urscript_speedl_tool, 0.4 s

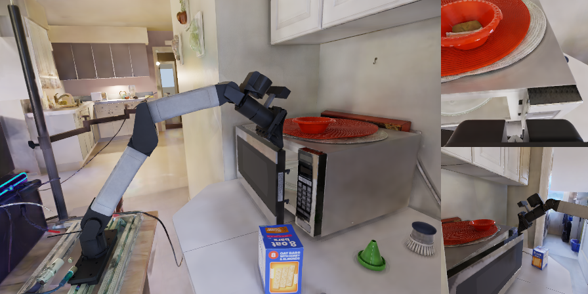R 180 208 719, 77 58 25, 30 1 -95, 0. Camera 519, -1 27 96, 100 5 0

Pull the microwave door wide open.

speedl(in_tool([-0.083, -0.026, -0.103, 0.00, -0.27, 0.00]), a=5)
rq_move(255)
